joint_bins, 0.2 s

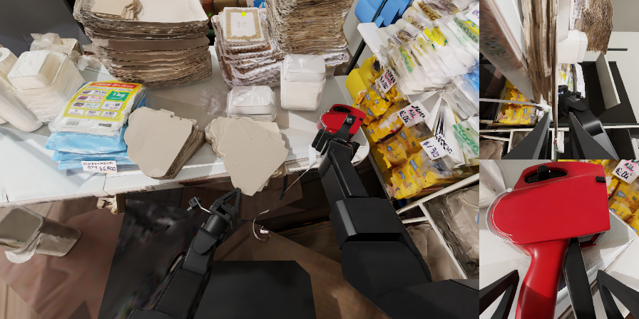R joints -19 2 0 -55 -11 -26 22, 642 -309 28, 67 -37 -64, -48 -88 0, 85. L joints -11 1 -15 62 86 -38 -14, 442 31 57, 86 -51 1, 0 1 100, 20. Torso joints 20. Base. Camera 219 26 648, 50 0 -87, -1 -100 0

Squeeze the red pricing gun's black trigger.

128 128 128 128 128 128 128 219 116 117 131 141 145 131 116 71 128 128 128 128
